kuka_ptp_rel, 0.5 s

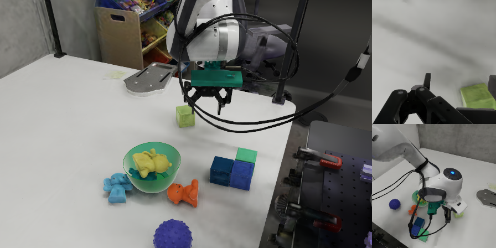R joints 12 42 -35 -121 51 150 8, 504 -238 104, 4 1 -100, 92 39 4, 76. Camera 259 519 640, 31 -75 -59, -93 -38 0

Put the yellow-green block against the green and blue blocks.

PTP_REL {A1 -4.49, A2 5.43, A3 0.21, A4 12.07, A5 -3.63, A6 -5.97, A7 -2.52}
GRIP(77.0)
